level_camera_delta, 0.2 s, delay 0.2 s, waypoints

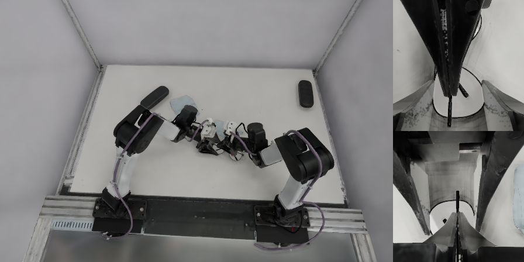R 81 927 457, -86 36 36, 40 2 92, 2. L 77 942 452, 90 25 -36, -37 0 -93, 50. Camera 960, -1 87 49, 100 2 0

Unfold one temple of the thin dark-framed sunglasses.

R497491503489499474498 L500505496498501501457
